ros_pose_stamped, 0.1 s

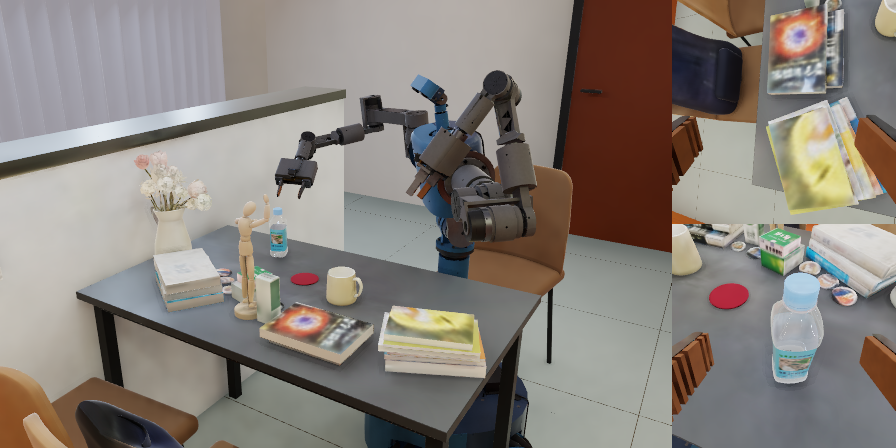R 488 -241 195, 29 82 -50, 95 -31 4, 68. L 214 482 413, 57 -1 -82, -53 -77 -36, 68. Camera 542 1773 815, -10 -93 -34, -99 11 0
right_pose: {position: {x: 0.4878, y: -0.2407, z: 0.1950}, orientation: {x: -0.696, y: -0.516, z: -0.415, w: 0.280}}
right_gripper: {position: 0.0680}
left_pose: {position: {x: 0.2143, y: 0.4816, z: 0.4129}, orientation: {x: -0.899, y: 0.323, z: -0.280, w: 0.097}}
left_gripper: {position: 0.0680}

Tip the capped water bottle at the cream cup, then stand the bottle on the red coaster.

right_pose: {position: {x: 0.5007, y: -0.2346, z: 0.1471}, orientation: {x: -0.705, y: -0.491, z: -0.423, w: 0.287}}
right_gripper: {position: 0.0674}
